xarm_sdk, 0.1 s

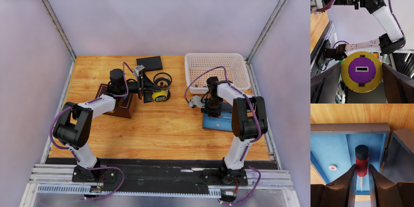R 322 -294 30, -1 4 -100, 99 -14 -2, 17. L 310 9 251, 8 -100 -3, 2 -3 100, 65. Camera -167 0 976, 50 3 -86, 2 -100 -2
right.set_servo_cartesian([322.3, -293.6, 29.6, -178.9, -2.3, 81.8])
right.set_gripper_position(175)
left.set_servo_cartesian([310.1, 9.3, 251.4, 91.7, 1.0, 4.4])
left.set_gripper_position(653)

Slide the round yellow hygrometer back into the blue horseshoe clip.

right.set_servo_cartesian([322.7, -293.5, 29.6, -179.0, -2.3, 81.8])
right.set_gripper_position(306)
left.set_servo_cartesian([310.2, 9.3, 251.5, 91.6, 0.9, 4.4])
left.set_gripper_position(247)
